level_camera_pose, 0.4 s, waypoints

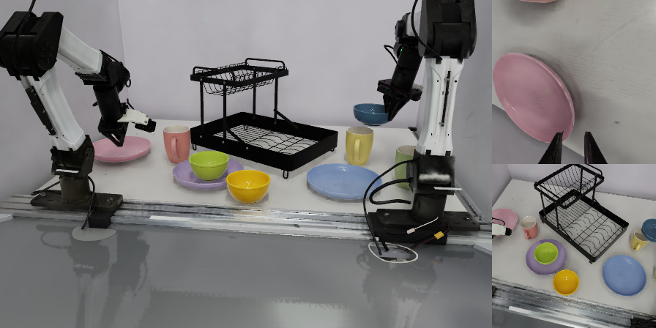R 401 332 1150, -16 98 12, -62 -20 76, 6. L -366 406 1168, 0 91 41, 1 41 -91, 22. Camera 498, 0 38 92, 100 0 0
R600583538484598512438480576006 L408601542500591541501541409022

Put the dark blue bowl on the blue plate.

R589585522482598509422480560000 L423600533506596526473527408023
